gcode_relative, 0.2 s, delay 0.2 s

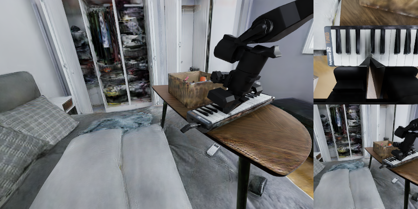R 444 109 44, 25 6 -97, 21 -98 -1, 0. Camera 131 446 258, 87 -27 -41, -31 -95 -4

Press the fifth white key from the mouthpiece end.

G91 G1 X-0.2 Y-0.5 Z13.5 A0.0 B0.2 C-0.1 S0.0
